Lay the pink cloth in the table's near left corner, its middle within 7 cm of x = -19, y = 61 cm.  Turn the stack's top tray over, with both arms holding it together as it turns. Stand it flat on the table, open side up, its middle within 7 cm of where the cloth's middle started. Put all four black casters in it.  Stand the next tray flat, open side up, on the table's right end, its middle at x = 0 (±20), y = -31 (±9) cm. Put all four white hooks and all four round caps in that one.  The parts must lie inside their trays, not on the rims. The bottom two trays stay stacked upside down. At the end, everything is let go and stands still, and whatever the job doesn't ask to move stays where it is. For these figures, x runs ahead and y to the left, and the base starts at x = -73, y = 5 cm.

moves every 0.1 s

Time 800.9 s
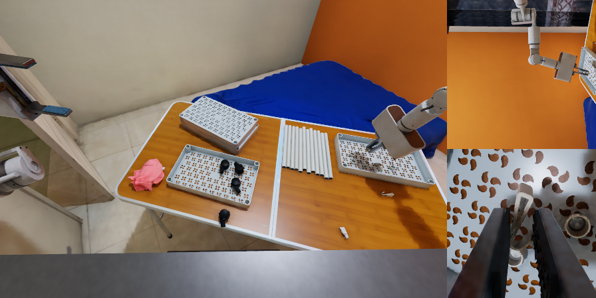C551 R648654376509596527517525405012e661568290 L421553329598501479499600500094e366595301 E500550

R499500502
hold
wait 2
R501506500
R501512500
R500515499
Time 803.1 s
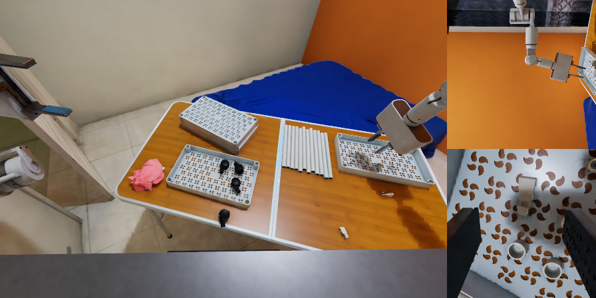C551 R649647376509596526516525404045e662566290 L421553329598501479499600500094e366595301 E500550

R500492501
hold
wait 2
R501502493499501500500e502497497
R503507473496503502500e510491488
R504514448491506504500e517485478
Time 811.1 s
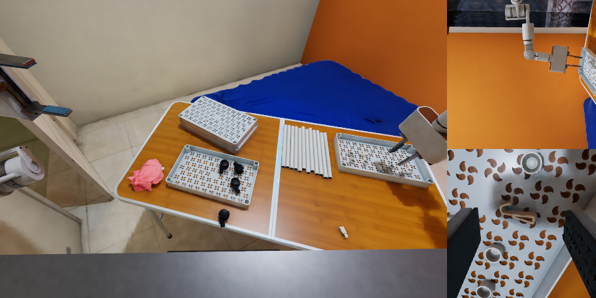C551 R657649361504599514524513404046e666558285 L421553329598501479499600500094e366595301 E500550

R394507497498451500500e485487522
R391510477496448499500e481484524
R397511456494447499500e479480524
R413512436492448500500e479477522
R434512423490452499500e478475520
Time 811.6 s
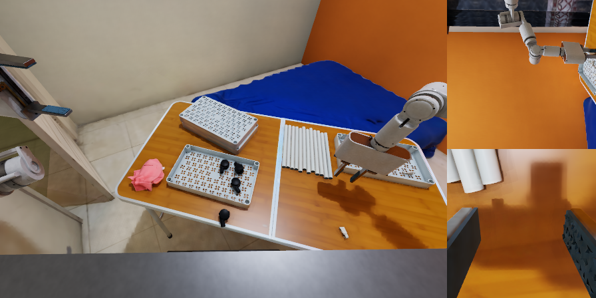C551 R606655339496600502593505465046e657549296 L421553329598501479499600500094e366595301 E500550

R457509417488457498500e478475518
R476505419488463498500e480476514
R491503429489471498500e483479510
R500500446491479498500e487484507
R503499469495488499500e493490503
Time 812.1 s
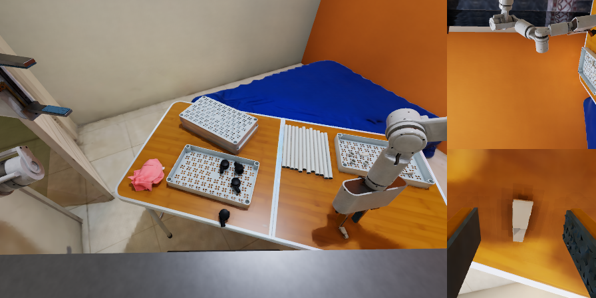C551 R597657303503598483598500519046e648539302 L421553329598501479499600500094e366595301 E500550

R502500489498496500500e497496501
hold
hold
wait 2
R500506498500503500500
R500511496500505500500
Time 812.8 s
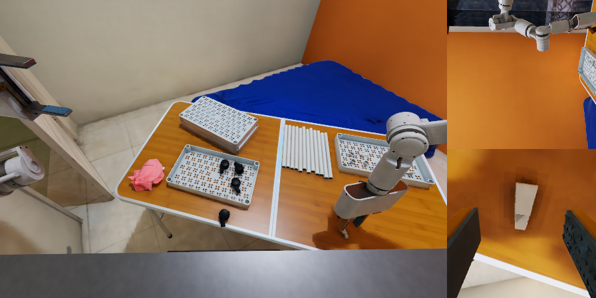C551 R597658301503598481598501519046e647538302 L421553329598501479499600500094e366595301 E500550

R500513495500506500500
R500509497500504500500
R500509498
R500512497
R501514497
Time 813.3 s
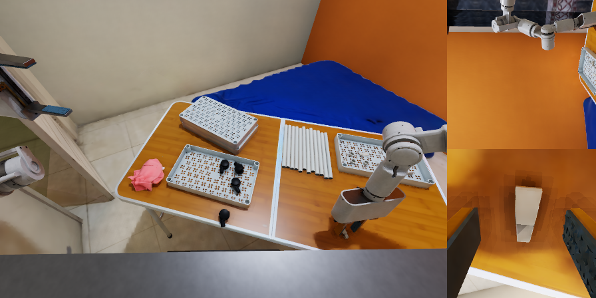C551 R597664299502598481599501514046e647541303 L421553329598501479499600500094e366595301 E500550

R501513497
R500507498500500500460e495501504
R500502500500500500460e496498503
R500500501500500500465
R500500500500500500478
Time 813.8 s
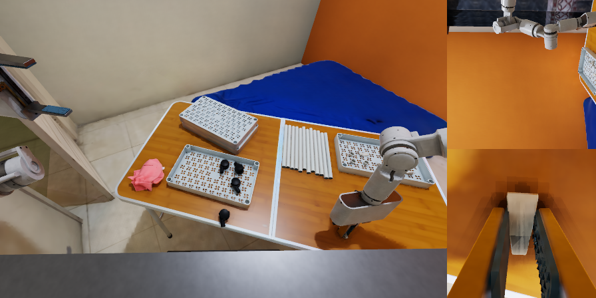C551 R597667299502598481599501514012e646542304 L421553329598501479499600500094e366595301 E500550

R500500500500500500489
R500500500500500500489
R500500500500500500489
R500484500
R500468500
R500462501
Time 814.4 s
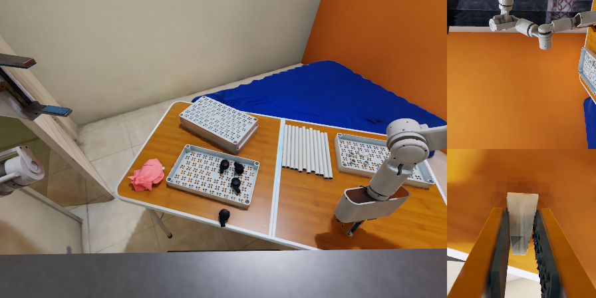C551 R598658298502598481599500514012e647537302 L421553329598501479499600500094e366595301 E500550

R500462500
R500478501
R500494501
hold
hold
R499501505501501500490e499501501
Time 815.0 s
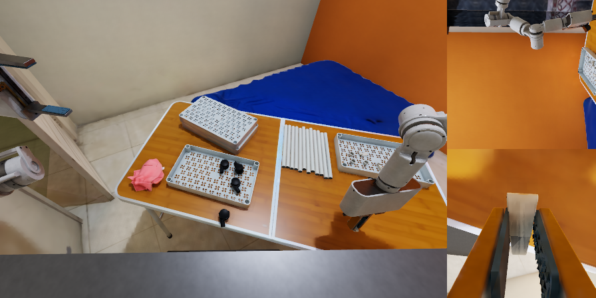C551 R597650299502598482599501514012e649532299 L421553329598501479499600500094e366595301 E500550

R498503517503503500490e498503502
R497505533505506501490e498506503
R497506548506509502490e499509504
R499506560508511502490e498512505
R502505569509514501490e498514506
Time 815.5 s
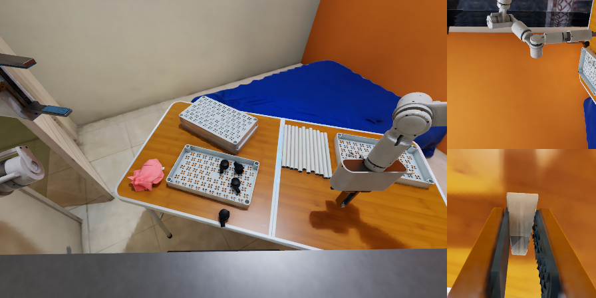C551 R597653323498600493600502498012e648536300 L421553329598501479499600500094e366595301 E500550

R508505576510516501490e498516506
R516504578511517502490e498516505
R525502578511518501490e499517505
R533501575510519501490e498518505
R540502567509519500490e498518505
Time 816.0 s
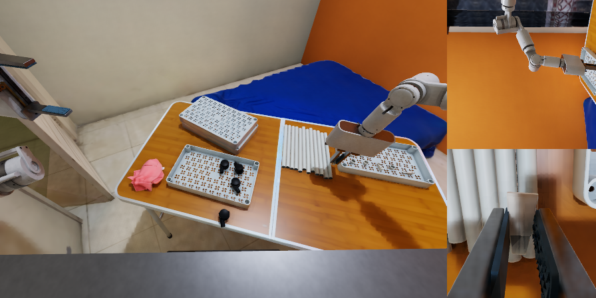C551 R609654364497599514594508466012e647545303 L421553329598501479499600500094e366595301 E500550

R545502559508519500490e498518504
R548501550507518499490e498516503
R548501539506517499490e498515503
R544502530505515499490e499513502
R538502521504512499490e499511501
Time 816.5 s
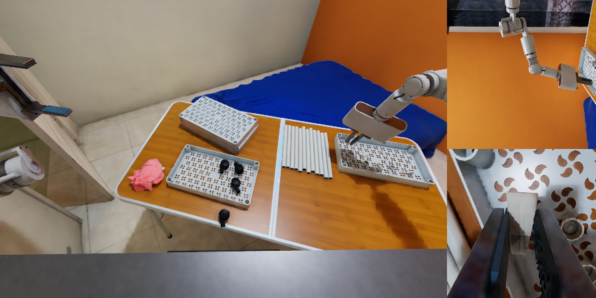C551 R633654387504597525579512440012e646552305 L421553329598501479499600500094e366595301 E500550

R529502513503509499490e500507500
R518501507502505499490e500504500
R506501502e500502500
hold
hold
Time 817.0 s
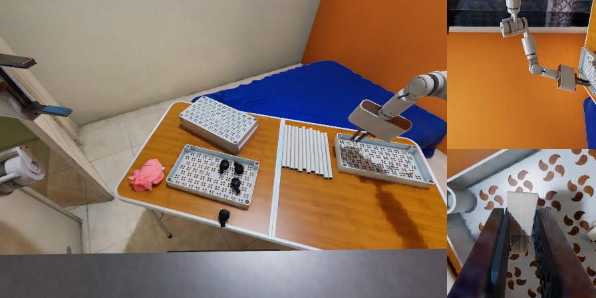C551 R639654390507596527576513436012e646554305 L421553329598501479499600500094e366595301 E500550

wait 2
R500506500
R501512500
R501515499499501501490
R500514499
R499514500
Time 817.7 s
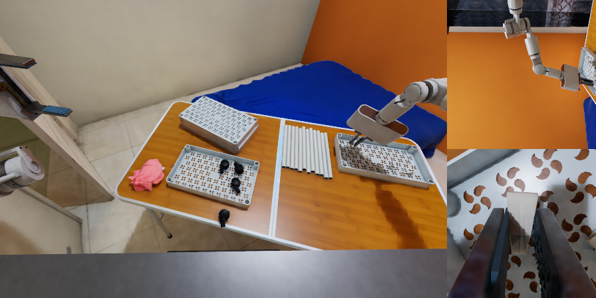C551 R640661390507596527575513435012e645558306 L421553329598501479499600500094e366595301 E500550

R499514500
R500511499
R500505500500500500516
R500501500500500500516
R499500500500500500510
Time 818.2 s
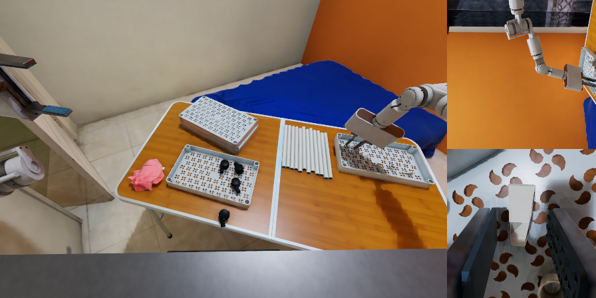C551 R640664390507596526575513435027e644560306 L421553329598501479499600500094e366595301 E500550

hold
hold
hold
R500487500
R500475500
R501460501500500500537
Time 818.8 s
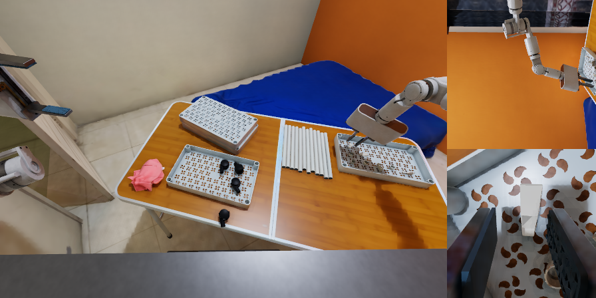C551 R639657390507596527575513435032e645556306 L421553329598501479499600500094e366595301 E500550

R501450501500500500537
R500469501501500500526
R500492501501500500513
hold
hold
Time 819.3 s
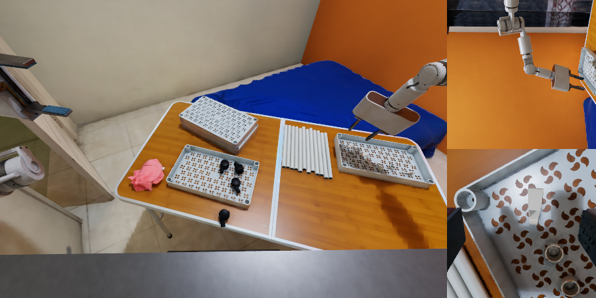C551 R639646390506596527575514435063e646550305 L421553329598501479499600500094e366595301 E500550

hold
R491500500499499501500e496500503
R465502502499499503500e487500509
R430505503498498505500e475501517
R399506498496496506500e461501523
R376507487494495508500e450501526
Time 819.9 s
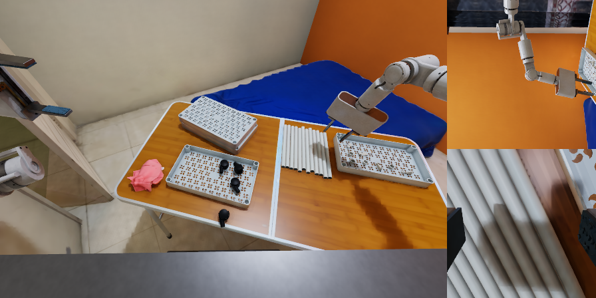C551 R606648389498597523575517436063e634550311 L421553329598501479499600500094e366595301 E500550

R362507472492494508500e442501525
R355508455490493507500e434502522
R357508436489493506500e429502517
R366506420488493504500e428502510
R382505410487493502500e429502503
